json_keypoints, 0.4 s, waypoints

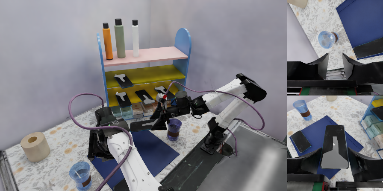R 245 -42 155, 64 72 -27, 74 -67 -3, 74. L 228 286 191, 59 4 -80, -44 -82 -37, 39. Camera -201 457 750, 60 -59 -54, -70 -71 0
{"right": {"points": [168.6, -128.3, 187.3, 210.6, -10.3, 156.9, 280.2, -73.3, 153.7]}, "left": {"points": [157.0, 281.2, 287.3, 215.2, 262.5, 180.0, 241.2, 310.5, 201.8]}}

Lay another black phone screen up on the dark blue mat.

{"right": {"points": [190.4, -79.2, 178.1, 218.0, 41.4, 159.8, 279.3, 6.9, 159.9]}, "left": {"points": [156.8, 288.9, 282.0, 208.2, 248.4, 177.1, 243.3, 293.2, 193.8]}}
